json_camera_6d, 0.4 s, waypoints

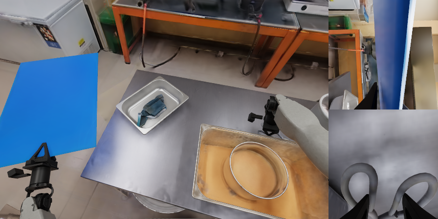R 549 112 851, 28 65 71, 44 -74 50, 40. L -476 145 648, -21 -85 47, 2 -49 -87, 8. Base. Head 0 55. Camera 832, -1 -57 -82
{"right": {"position": [0.549, 0.112, 0.851], "rotation": [-0.852, -0.175, 0.494, 0.443, -0.743, 0.501], "gripper": 0.040}, "left": {"position": [-0.476, 0.145, 0.648], "rotation": [-0.978, 0.175, -0.116, 0.016, -0.488, -0.873], "gripper": 0.008}, "base": [0.000, 0.000, 0.000], "head": [0.001, 0.968]}

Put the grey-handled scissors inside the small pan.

{"right": {"position": [0.510, 0.044, 0.822], "rotation": [-0.884, 0.011, 0.468, 0.180, -0.915, 0.362], "gripper": 0.000}, "left": {"position": [-0.476, 0.145, 0.649], "rotation": [-0.978, 0.175, -0.115, 0.015, -0.490, -0.872], "gripper": 0.000}, "base": [0.000, 0.000, 0.000], "head": [0.000, 0.969]}
